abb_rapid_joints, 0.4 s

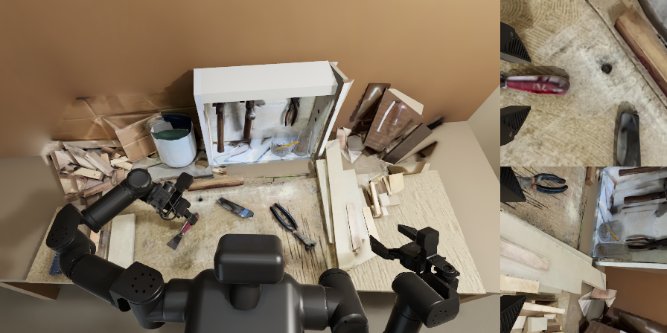R joints 25 -21 -76 -153 -1 74 95, 269 -453 236, 76 31 -57, 37 -93 -2, 108. L joints -74 68 -73 -109 148 76 66, 362 256 75, 7 -4 -100, -46 -89 0, 56. Camera -119 -9 1181, 56 1 -83, 3 -100 1
T_ROB_R: MoveAbsJ [25.0,-20.7,-75.9,-152.7,-0.6,74.4,95.0], vmax, fine, tool0;
T_ROB_R: g_MoveTo 107.8;
T_ROB_L: MoveAbsJ [-73.9,68.5,-73.3,-109.0,147.7,75.6,66.1], vmax, fine, tool0;
T_ROB_L: g_MoveTo 56.3;

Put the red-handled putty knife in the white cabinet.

T_ROB_L: MoveAbsJ [-72.5,67.5,-72.8,-108.6,144.0,76.1,63.3], vmax, fine, tool0;
T_ROB_L: g_MoveTo 57.7;
